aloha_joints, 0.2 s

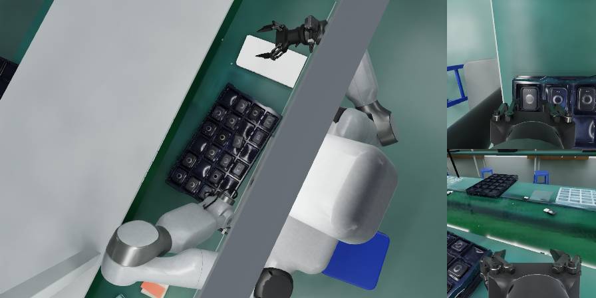R joints 83 -73 -87 115 5 -30 -78, 299 -452 202, 75 32 -58, 37 -93 -3, 89. L joints 129 80 -51 -137 89 -25 22, 182 120 97, 0 0 -100, 99 -12 0, 39. Camera 208 25 1480, 3 -6 -100, -90 -43 0
[2.250, 1.399, -0.898, -2.384, 1.549, -0.441, 0.379, 0.44, 1.455, -1.280, -1.511, 2.009, 0.088, -0.530, -1.362, 1.00]

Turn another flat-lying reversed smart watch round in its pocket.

[2.268, 1.393, -0.903, -2.376, 1.554, -0.445, 0.386, 0.31, 1.455, -1.280, -1.511, 2.009, 0.088, -0.530, -1.362, 1.00]
